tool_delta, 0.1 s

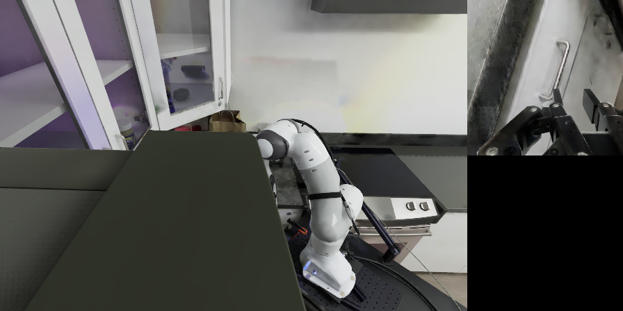R 156 1056 803, 38 67 64, 27 58 -77, 31. Camera 989, 0 59 81, 100 0 0

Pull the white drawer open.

R492496512505500499499
